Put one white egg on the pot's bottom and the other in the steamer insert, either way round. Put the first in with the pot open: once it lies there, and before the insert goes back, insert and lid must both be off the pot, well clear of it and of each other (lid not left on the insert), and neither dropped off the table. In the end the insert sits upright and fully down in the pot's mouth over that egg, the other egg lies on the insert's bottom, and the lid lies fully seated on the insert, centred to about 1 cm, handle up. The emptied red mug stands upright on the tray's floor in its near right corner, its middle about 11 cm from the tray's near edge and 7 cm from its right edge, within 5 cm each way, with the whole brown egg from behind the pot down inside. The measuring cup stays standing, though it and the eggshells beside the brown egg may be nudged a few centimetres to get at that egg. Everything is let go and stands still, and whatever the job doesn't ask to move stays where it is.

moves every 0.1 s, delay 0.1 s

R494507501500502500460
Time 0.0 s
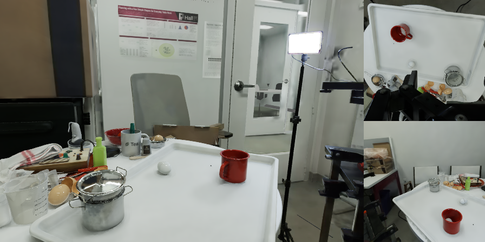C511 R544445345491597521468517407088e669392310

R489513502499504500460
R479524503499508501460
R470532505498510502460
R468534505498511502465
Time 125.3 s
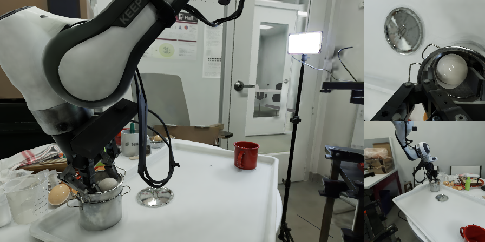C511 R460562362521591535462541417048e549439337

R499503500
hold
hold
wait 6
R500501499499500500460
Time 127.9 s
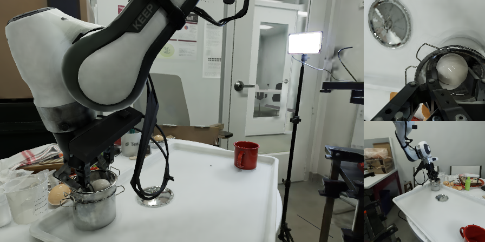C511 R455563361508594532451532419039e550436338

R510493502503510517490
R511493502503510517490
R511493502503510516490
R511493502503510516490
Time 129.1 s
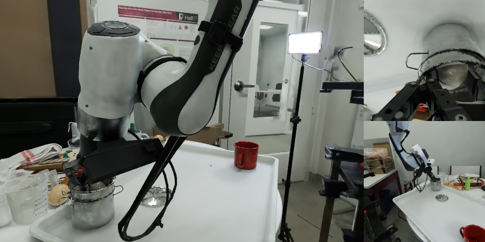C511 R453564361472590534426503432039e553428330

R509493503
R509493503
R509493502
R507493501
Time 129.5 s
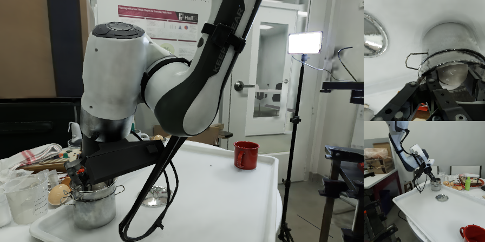C511 R454564362472589535425502433039e553428329

R504493500
R501494500
R499495500
R498497500
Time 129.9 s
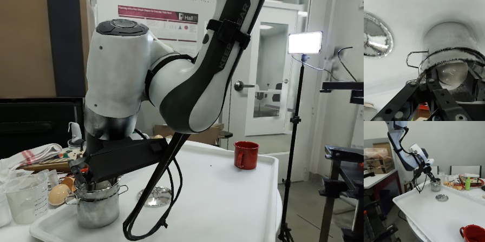C511 R456562362472589536425503434039e553426328

hold
hold
hold
R499502500
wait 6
R501501499
R503501499
R504501498
R506501497
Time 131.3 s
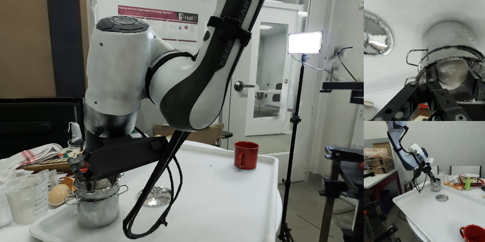C511 R456562362472589536425503434039e554425328

R508500497
R509499497
R509498497
R510498496
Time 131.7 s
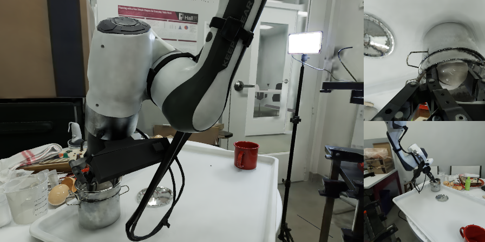C511 R457562361472589536425504434039e554425327

R508497497
R507496498
R505496499
R505495499
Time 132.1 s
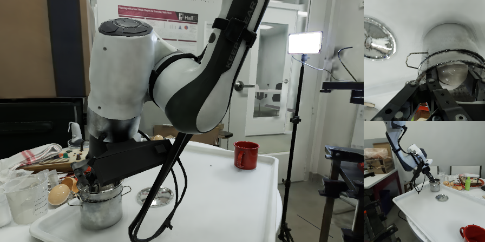C511 R458563361473589537425504434039e554425326

R503495500
R501496501
R499496501
R497497502
R495497502
R494497503
R494497503
R494498503
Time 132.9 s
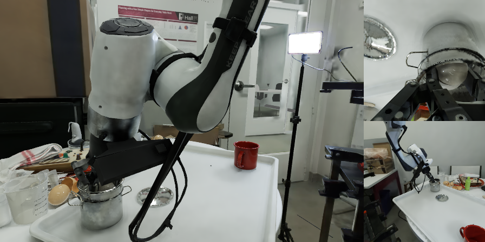C511 R458562361472589537425504434039e554425326

R495498502
R495499502
R496499502
R496499502
R496499501
R497500500
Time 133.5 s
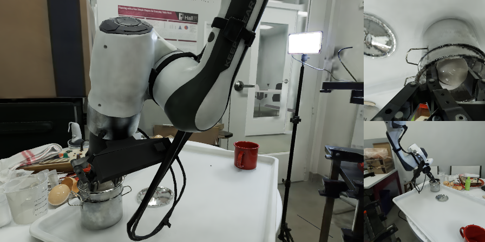C511 R457562362472589537425503434039e554425327

R498501498
R499501498
hold
hold
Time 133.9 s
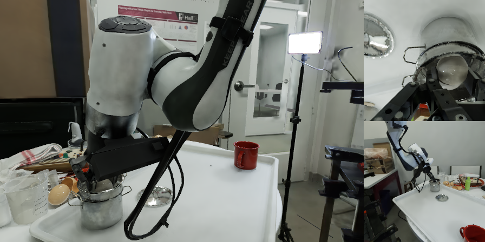C511 R457562362472589536424502435039e554425327

hold
hold
hold
hold
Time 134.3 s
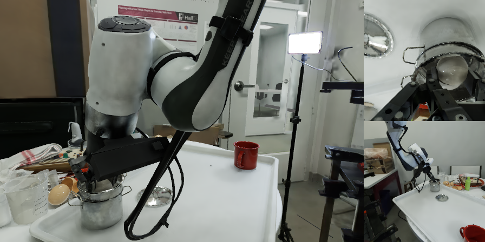C511 R457562361472589535425502434039e554425327

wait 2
R500501502
R498501504
R498501503
R498501502
R498501501500500500514
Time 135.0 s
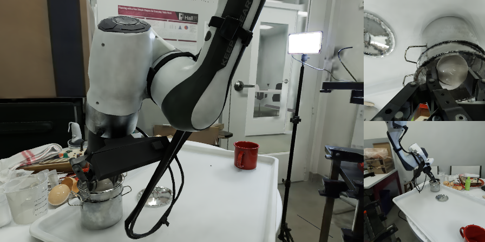C511 R457562362472589536425503434039e554425328

R498501500500500500508
R498501500500500500508
R498502500
R499502500
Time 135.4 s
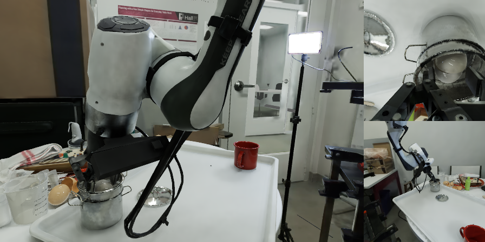C511 R456561362472589536425503434047e554425328

R499502500
hold
hold
hold
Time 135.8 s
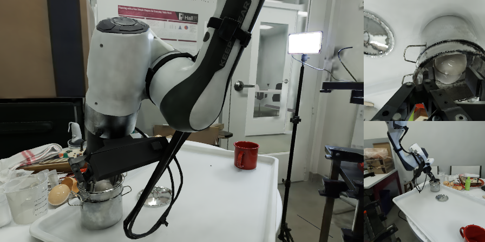C511 R456562362472589536425503434047e554426328

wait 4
R501494499
R502488498
R503481496
R505474495
R509466495
R514460495499500498500
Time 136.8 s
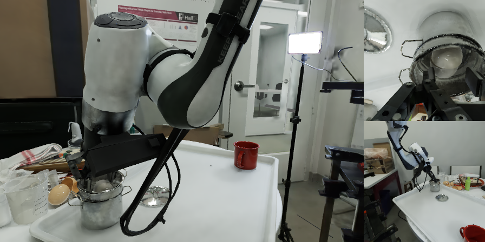C511 R455559362471589536425502434047e554424328

R525465503497500496484
R534472511494500494484
R543480522491500492486
R547486530489500491500
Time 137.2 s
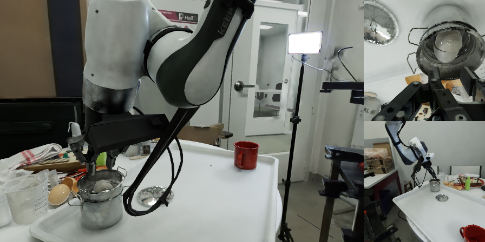C511 R457552364474590534425503434032e558418332

R548488532488499491500
R548493531488499491500
R547497528487499491500
R542500522488499491500
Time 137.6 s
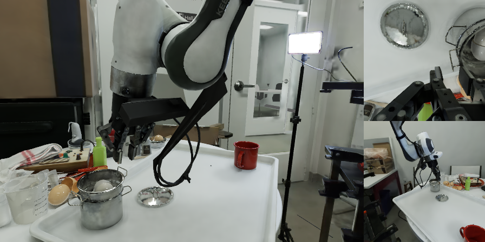C511 R468551376482596523425502434030e563413345

R537511517488499491500
R532519512489499491500
R527524508490500492500
R518521503493500495500
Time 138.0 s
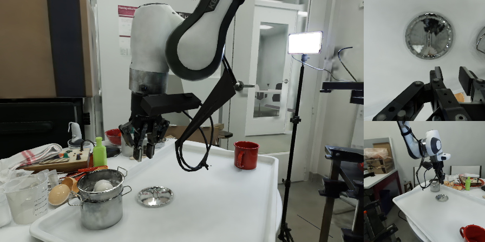C511 R478554383491599512426501433030e567412356

R511522502494500496500
R506521502495500496500
R504520502496500496500
R503519503497500497500
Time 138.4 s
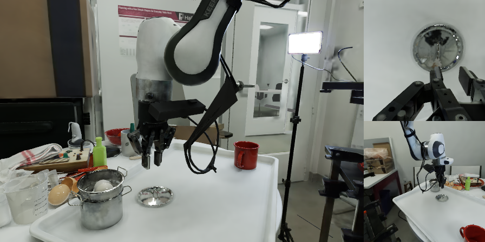C511 R482559384495600505426500433030e568415361

R503517503497500497500
R503513502498500498500
R503511502498501498500
R503511502498501498500
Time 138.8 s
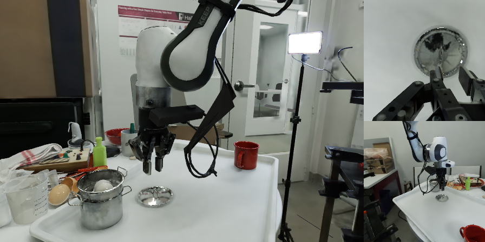C511 R482563385497600502426500432030e567419363

R504511502498501498500
R504512503498500498500
R504509502
R503507501
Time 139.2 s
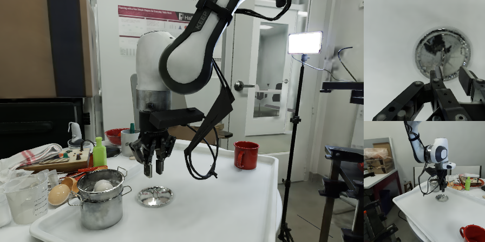C511 R483566386499600500426499433030e566420365

R502504500
R502503500
R502502500
R503503500
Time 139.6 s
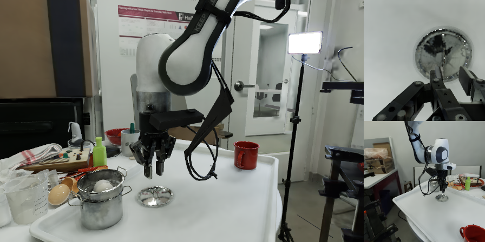C511 R483566386499600500426499432030e566421365

R503503500
R502502500
hold
hold
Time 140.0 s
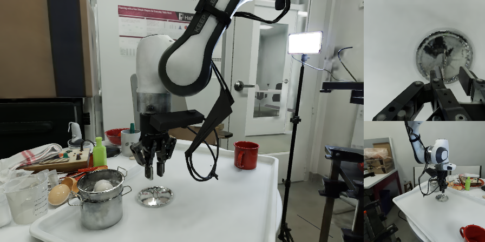C511 R483567386499600500426499432030e566422365

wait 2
R500507501
R501514500
R500520500
R499522500
R497521501
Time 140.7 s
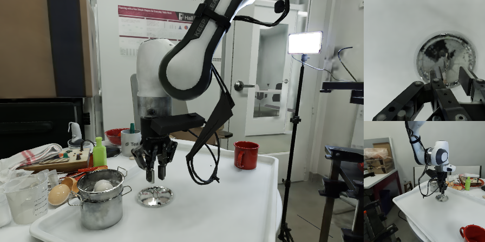C511 R484570385501600499426500433030e565423366

R496518501
R495515502
R494510502
R494509502
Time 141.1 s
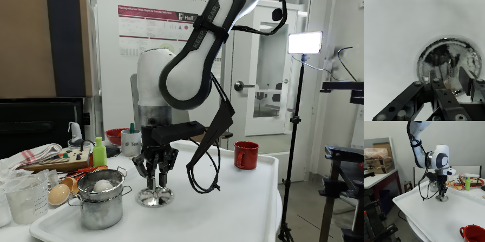C511 R485575385501600498426500433030e564427367

R494509501
R495510501
R495509501
R496507502
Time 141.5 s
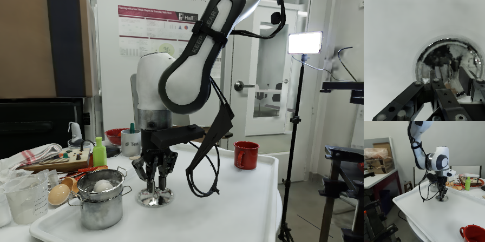C511 R485577385501600498426500433030e563429367

R496504502
R496502502
R495501502
R495501502
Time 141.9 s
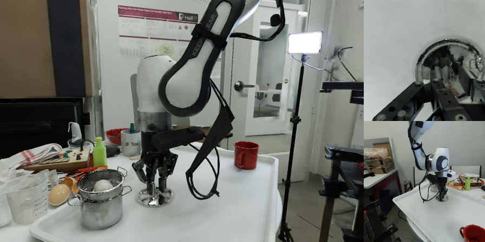C511 R484578385501600498426499433030e562430367

R497501501
R498501500
hold
hold
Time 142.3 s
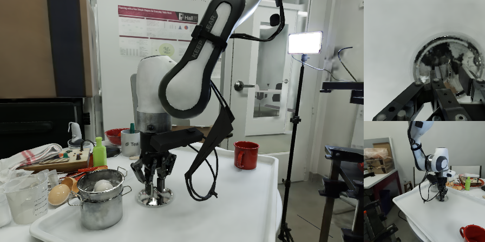C511 R483578385500600499426499432030e562430366

hold
hold
hold
R501500500500501499470
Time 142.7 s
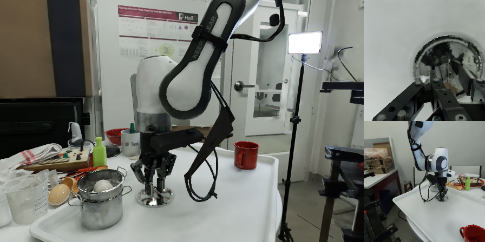C511 R483579385500600500426500433030e562430366

R501500500500501499470
R501500500500500499473
R501500500500500499483
R501500500500500499493
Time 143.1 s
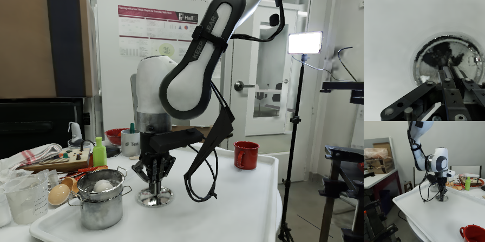C511 R483579385500600500426500433005e562430366

hold
hold
hold
hold
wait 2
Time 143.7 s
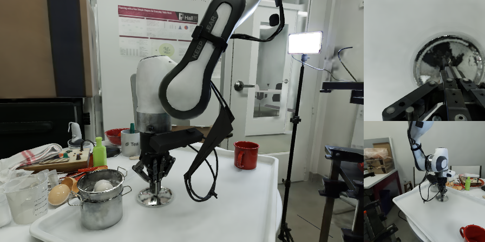C511 R483579385500600500426500433003e562430366

hold
R500492500
R500484500
R499468499
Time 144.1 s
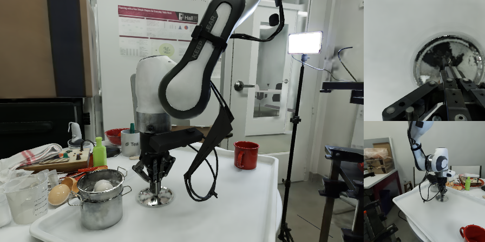C511 R483578385500600500426500433003e562429366

R499453498500501501498
R495436491501505501498
R494425484501508502498
R491422474501511502498
